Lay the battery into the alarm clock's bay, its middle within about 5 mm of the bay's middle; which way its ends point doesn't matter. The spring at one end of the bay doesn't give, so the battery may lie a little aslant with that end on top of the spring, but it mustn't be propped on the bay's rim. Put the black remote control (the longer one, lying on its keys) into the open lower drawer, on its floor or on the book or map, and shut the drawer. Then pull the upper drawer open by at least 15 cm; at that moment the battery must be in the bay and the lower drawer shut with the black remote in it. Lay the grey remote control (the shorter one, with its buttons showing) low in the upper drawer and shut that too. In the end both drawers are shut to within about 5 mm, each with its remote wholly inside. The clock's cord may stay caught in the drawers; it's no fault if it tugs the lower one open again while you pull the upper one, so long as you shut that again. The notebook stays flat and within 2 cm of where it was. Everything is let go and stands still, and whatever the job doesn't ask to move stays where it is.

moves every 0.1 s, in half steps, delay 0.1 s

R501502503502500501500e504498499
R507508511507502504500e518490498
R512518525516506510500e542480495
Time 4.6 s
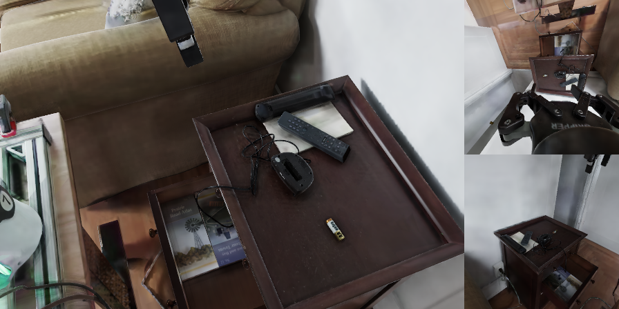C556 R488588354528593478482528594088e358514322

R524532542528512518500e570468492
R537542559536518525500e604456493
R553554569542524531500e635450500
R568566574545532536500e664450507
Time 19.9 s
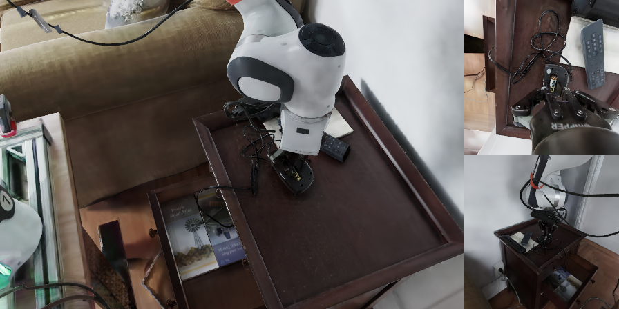C556 R532685370500600500586500551025e440547383

R502426501500498500500
R503412522504484499508
R502414545509470499508
R496440560511458499509
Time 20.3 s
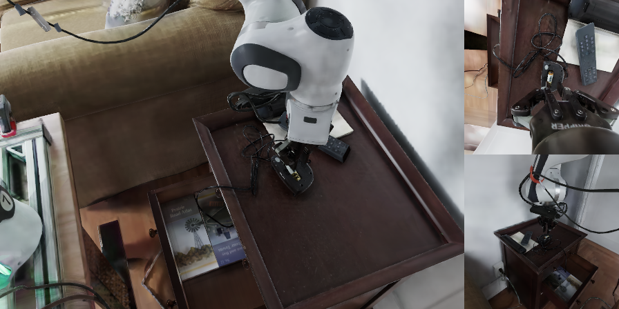C556 R535677370500600499583500555030e438544383

R496466562511450499500
R498486563511446499505
R501498564511444498500
R508502564511442498505
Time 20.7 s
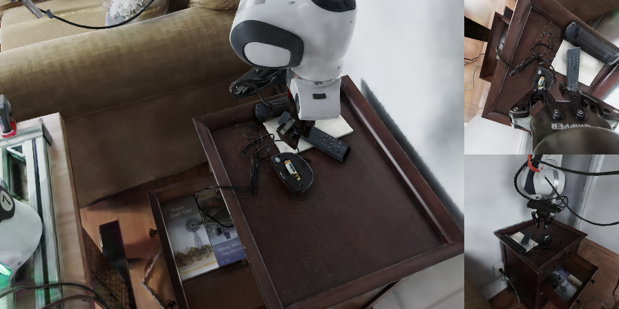C556 R534671380500600503568497573037e436539381

R514500564511442498500
R519498561512444496505
R519496563514444496500
R517496563514444496505
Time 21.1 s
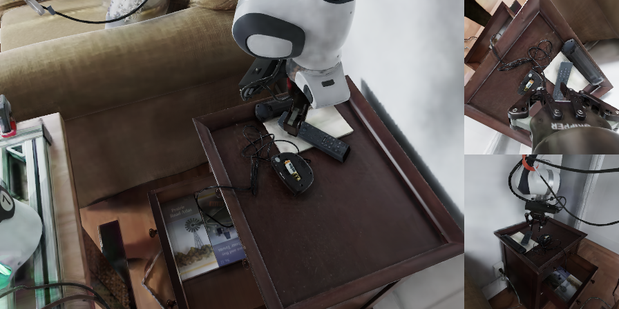C556 R535672390500600508545493589043e437540380

R516496565514444496500
R514496564513442498505
R514498564511442498500
R514498564511442498510
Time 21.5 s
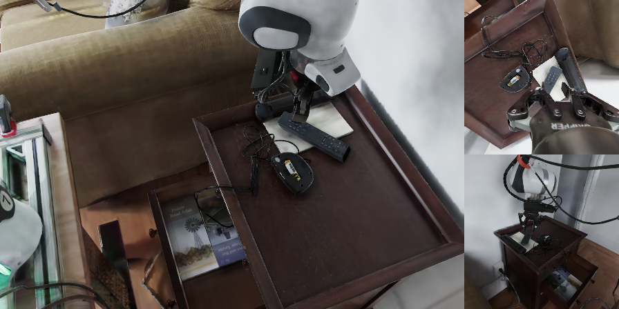C556 R537671399498599513518488598049e440541379

R516502565511444498508
R515506560511446499506
R516510552509452499500
R517514542507460498500
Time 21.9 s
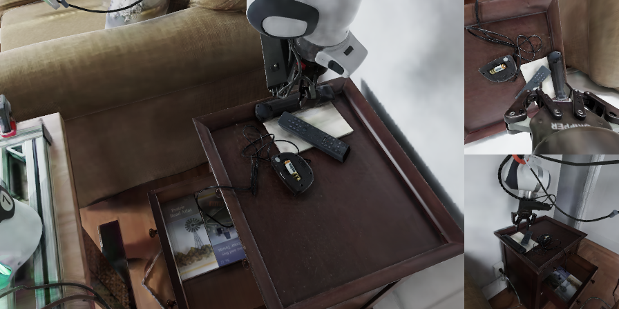C556 R538669409495598518491482598059e442541377

R516518527504472499500
R514520522503476499500
R513520519503478499500
R513520519503480499500
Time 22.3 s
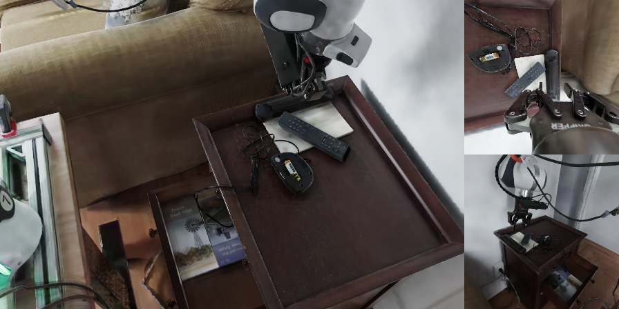C556 R539669414493598519476479595059e444543377

R512518521503480499500
R512518521503480499500
R510518520503480499500
R509518516503484499500
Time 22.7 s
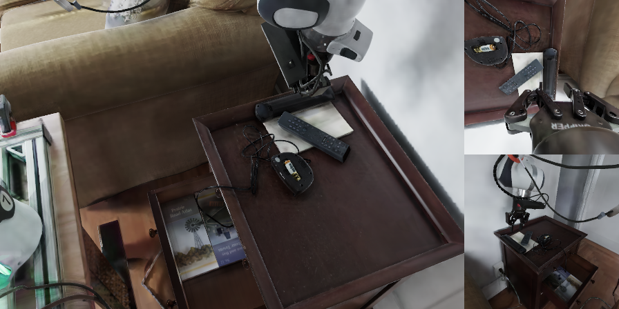C556 R539669417492598520468479592059e445544377

R509520510502488501500
R509520505502492501500
R508518501
R506518500
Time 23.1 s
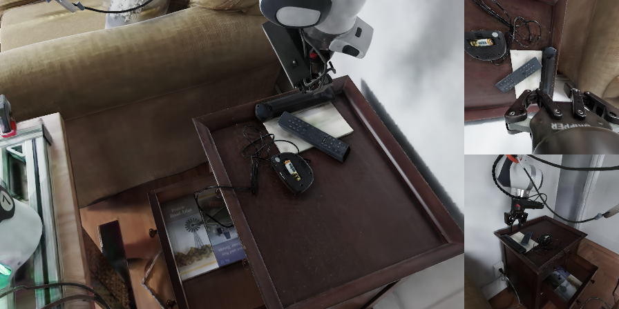C556 R540669418491598520464478591059e446545377

R506518502
R506516502
R504512501
R504506501
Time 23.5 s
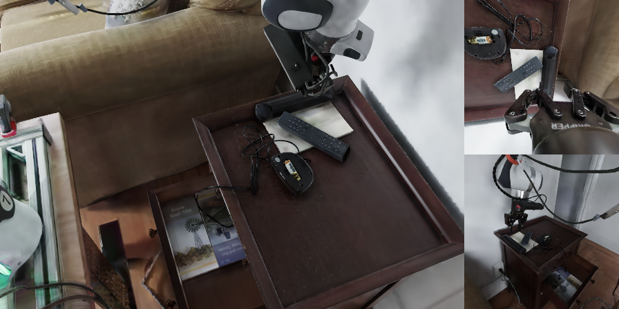C556 R540671418491597521463477590059e447546377

hold
hold
R500496500
hold
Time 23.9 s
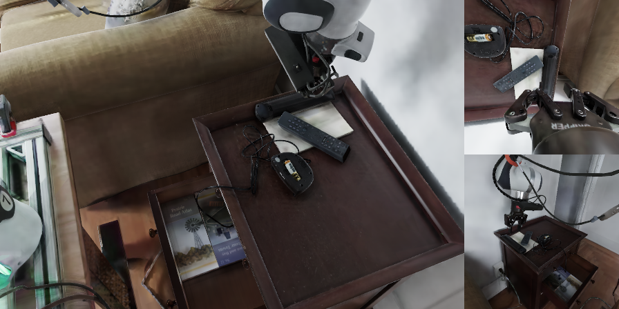C556 R541672419491597521462477590059e447548377

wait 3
R496498499
R496498499
R496498499
R494528504
R491554508500504500500
R490572509
R496580511
R504576512501506496500
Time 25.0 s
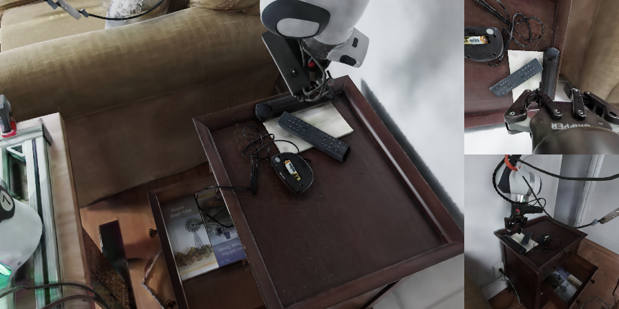C556 R538677419489597520462477590059e448549378

R512564515502506494500
R516550516502504494500
R518534515503504492500
R518528517504504493500
